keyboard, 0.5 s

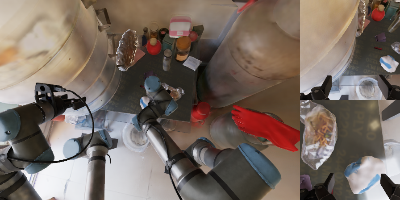R -43 938 230, 0 100 -1, -34 -1 -94, 87. L -387 619 167, 8 87 49, 99 0 -16, 88. Camera 1573, -8 97 23, 100 8 0

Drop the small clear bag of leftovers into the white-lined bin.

R> d98 f37 w41 x1
